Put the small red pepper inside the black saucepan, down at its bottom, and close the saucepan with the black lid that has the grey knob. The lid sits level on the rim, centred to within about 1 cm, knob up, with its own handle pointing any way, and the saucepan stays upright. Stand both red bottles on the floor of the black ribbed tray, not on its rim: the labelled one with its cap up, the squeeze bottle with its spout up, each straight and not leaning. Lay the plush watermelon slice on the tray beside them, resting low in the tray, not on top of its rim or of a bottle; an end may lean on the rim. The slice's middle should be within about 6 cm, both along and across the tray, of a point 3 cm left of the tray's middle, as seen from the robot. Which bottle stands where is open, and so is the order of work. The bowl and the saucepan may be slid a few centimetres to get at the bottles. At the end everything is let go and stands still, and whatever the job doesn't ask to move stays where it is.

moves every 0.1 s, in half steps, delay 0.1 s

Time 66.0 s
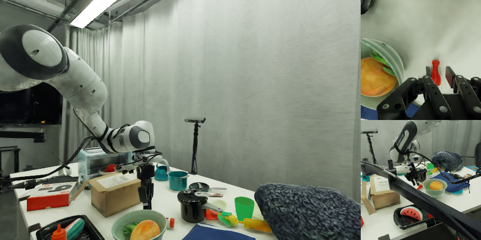C502 R469596423511596473512526596032e410474350

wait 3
R499522497498500499500
R499544493496502500500
R500558491
R500562489
R501550492
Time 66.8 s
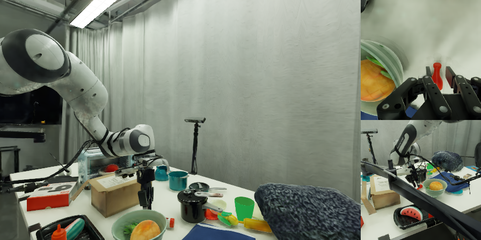C502 R470601422511595471512528595032e411476351

R501538494
R500520496
R499508497
R498506499501502503468
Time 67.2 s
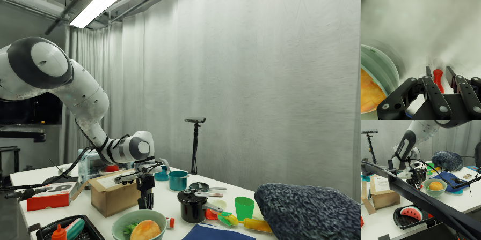C502 R470607421512595470512528595032e411479353

R498504499501502503468
R498504499501502503471
R500502500503502503481
R500502500503502503486
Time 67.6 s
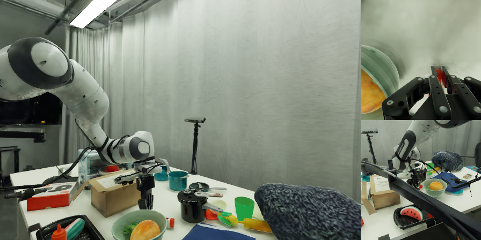C502 R470607421512595470512528595014e411479353

R497500501501500503486
R494486499501500503486
R489472500
R486450496
R482426492
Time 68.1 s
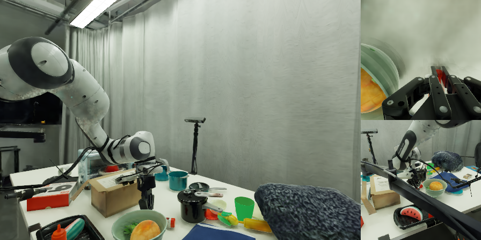C502 R471606421512595471513528595014e411478353

R478402486
R473384477
R474406475
R479434473
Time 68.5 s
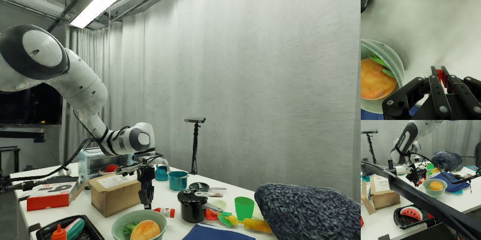C502 R470596422511596473513525596014e411474349

R483464473493498501490
R489482475493498501490
R492488479493498501490
R493486482494498499490
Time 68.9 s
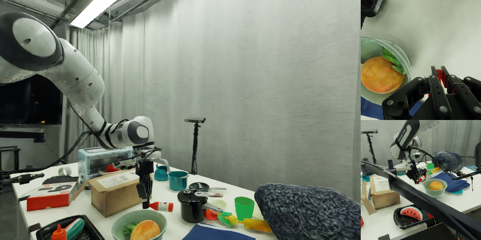C502 R468592421510596473513525596014e410470346

R493484486
R495484491
R496488494
R499494497
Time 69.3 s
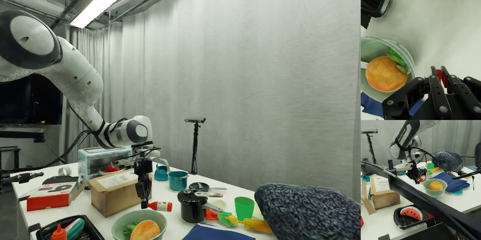C502 R467590419511595471512528595014e409469346

hold
hold
R502504501
R501502503
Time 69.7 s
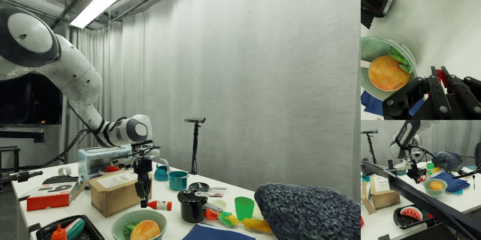C502 R467590419510595471512528595014e409469345

R503502503
R503502503
R503502503
R503502503
R503502503
R503502503
R497474501496494514490
R493446497493490530490
R487422494490484543490
R481408498491482555490
R473408497493480560490
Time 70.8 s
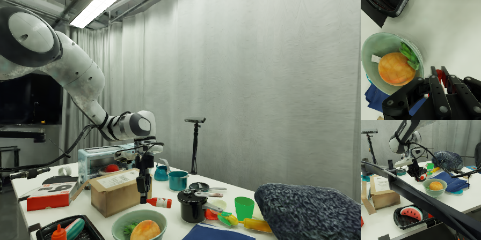C502 R467583416503594466506534594014e411469345

R464412497492478562490
R455424493492478562490
R449434493492478562490
R441448489493478560490
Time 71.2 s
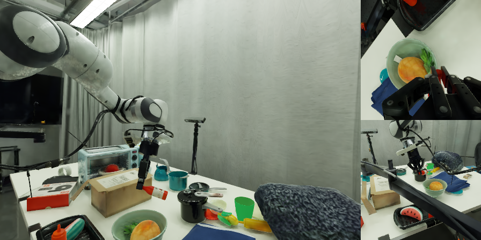C502 R462568412481589459488540591014e416469344

R438458486493478560490
R434468482493478560490
R431472478492480562490
R428480475494480563490
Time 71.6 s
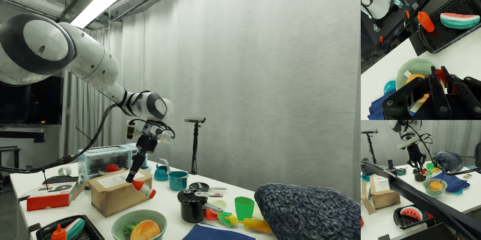C502 R453560406464578450468541586014e419472345

R426486474494480563490
R425494471494482563490
R423498471494482563490
R424508469494482563490
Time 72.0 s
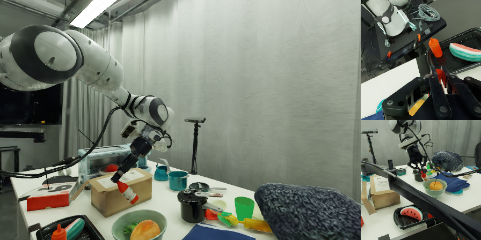C502 R443558400450563440450536579014e422476347

R426514470494482563490
R429526469494484563490
R429534469494484563490
R438542473493486560490
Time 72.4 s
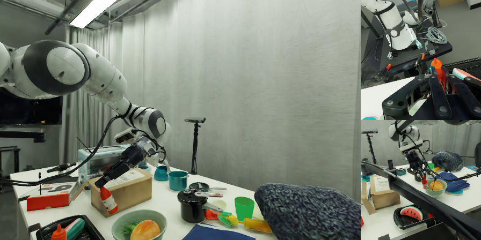C502 R433560393443544431434526571014e424481350

R448544479494490554490
R458540486496492549490
R473524497499498537490
R483520503502500531490
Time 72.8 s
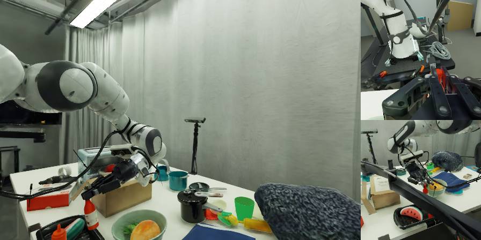C502 R425567388441527424425515564014e426488353

R491514511503502528490
R494514513504502526490
R494516515503502523490
R494518515504502521490
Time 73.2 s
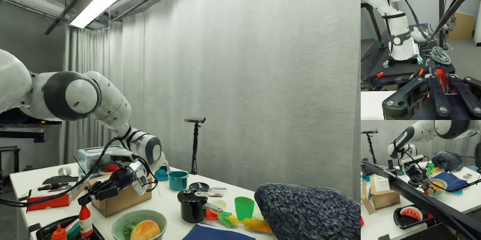C502 R424570387440521422422510562014e427493355

R494518515504500521490
R494518513504500521490
R497516512502502521490
R499510513503502517490
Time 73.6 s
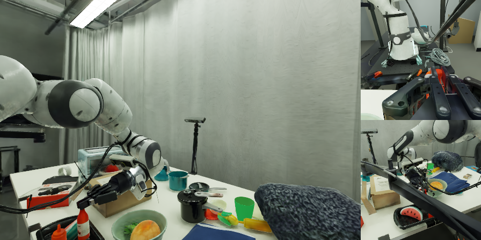C502 R423573387441517421421506561014e428496357

R501506512504502515490
R501500512505504513490
R501498512506504511490
R501496512506504511490
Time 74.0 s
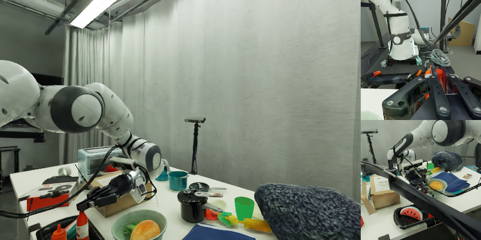C502 R423574387441515421421505561014e428499358

R500496511506504511490
R500498511504504511490
R499500508501504507490
R498502505
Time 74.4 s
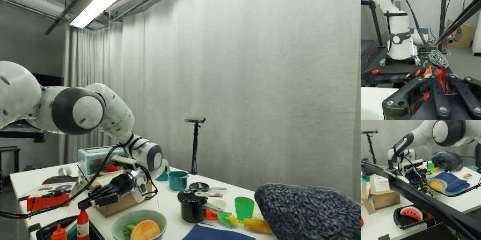C502 R423574388440515422421501561014e429500357

R497502503
R497502503
hold
hold
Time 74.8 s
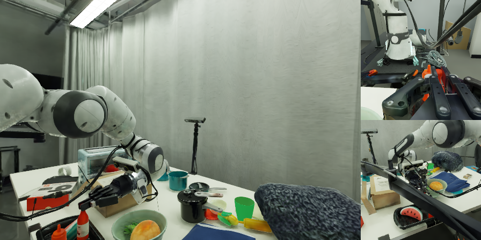C502 R423574389438513422422500562014e430501357

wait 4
R499512497
R497528497
R497538497
R499548497
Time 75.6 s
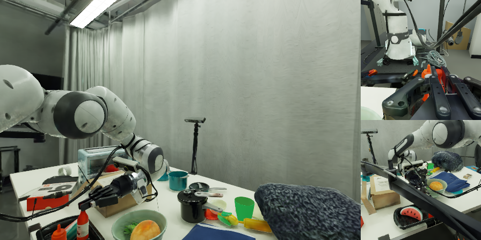C502 R423575388438513422422499562014e430502358

R500546500
R501542503
R502534505504498495490
R504528506506498496490
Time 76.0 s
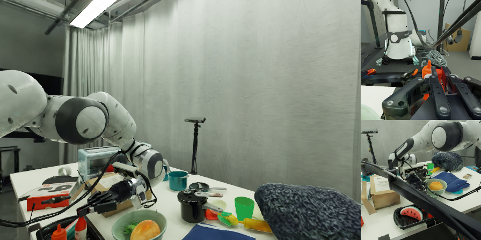C502 R422579388438511422422500562014e431505358

R504522506506498496490
R504520506506498496490
R504520506506498496526
R505520504504498495526
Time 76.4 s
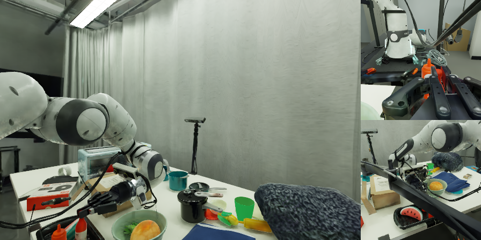C502 R422580388438511422422500562014e431506359

R503518503504498495526
R503516503504498495517
R518496519503498497508
R533476534
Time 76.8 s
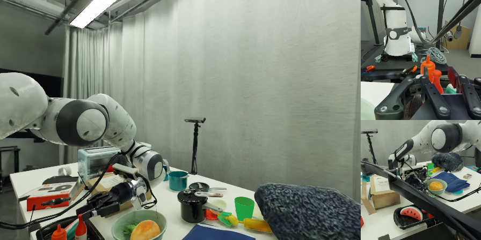C502 R422581389438513423422500563040e431506359

R543460545514498489500
R549448548521498481500
R545436542529498474500
R542430534534500467500
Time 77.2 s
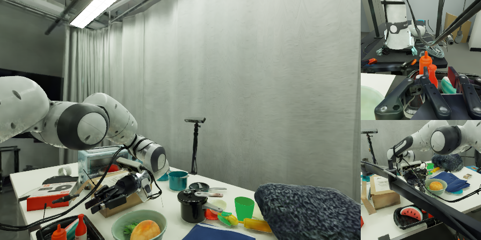C502 R427578396439523424422498562040e430506359

R536424527538500464500
R531420518540500463500
R524420506540498465500
R521424498540498465500
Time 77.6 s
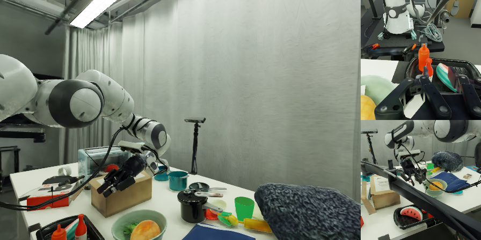C502 R433569405444548432422499563040e428493355

R517426490537498466500
R517428486537498466500
R516428483537498466500
R514428482539498467500
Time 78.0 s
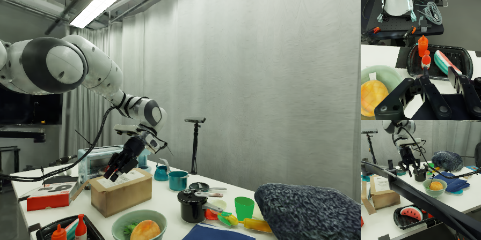C502 R437559410455570444422499563040e422476347

R507448475528498477500
R501470468515498485500
R498492464505498493500
R499508467
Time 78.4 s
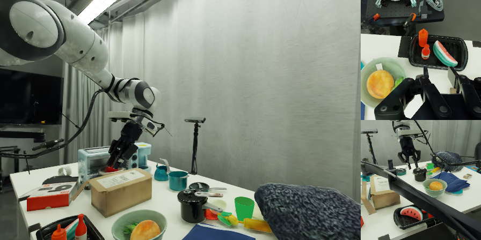C502 R438549411463582455422499562040e417464337

R501512472
R502510477
R500502480
R498496486
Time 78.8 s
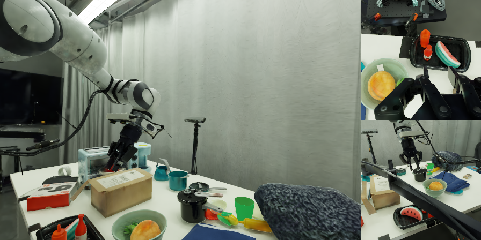C502 R438552409464582455421500562040e416463336

R497492492
R499494497
hold
hold
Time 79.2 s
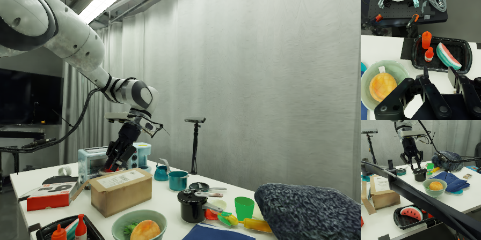C502 R438550407465582455421500562040e415461334

R501504503
R501504503
R501504503
R502504505
R502504505
R502502505
R503502503
R503502503
R502500505
R502500505
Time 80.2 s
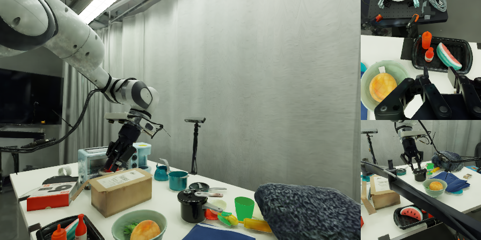C502 R438551407465582455421500562040e415461334

R502498505
hold
hold
hold
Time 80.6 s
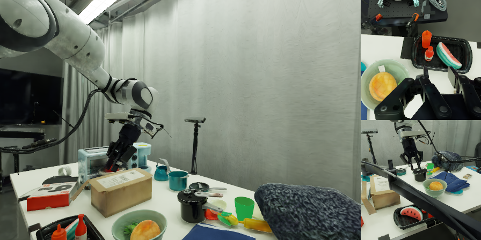C502 R438551407465582455421500562040e415462335

hold
R497498497
R497498497
R497498497
R497498497
R497498497
R497498497
R497498497
R497498497
R497498497
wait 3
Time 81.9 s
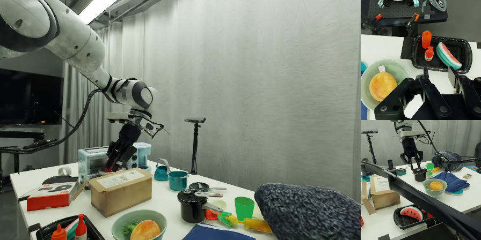C502 R438551407465582455421500562040e415462335

done
